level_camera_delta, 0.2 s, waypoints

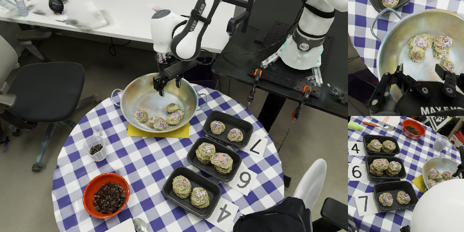R -17 841 763, 8 98 -16, -78 -4 -62, 83. Camera 958, 0 80 60, 100 0 0

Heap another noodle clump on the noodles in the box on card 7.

R498503494498499499501
